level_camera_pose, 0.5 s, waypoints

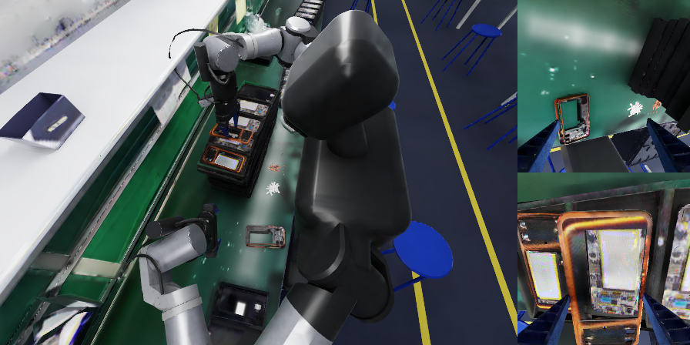R -111 595 554, -5 99 -15, 32 15 93, 78. L -143 685 198, 9 89 45, -6 -44 89, 96. Camera 884, 0 86 52, 100 0 0
R472649389495599485532515593078 L464671300509589545494456589096

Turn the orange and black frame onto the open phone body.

R473655389501600501533499594038 L476682297505596529490471595097
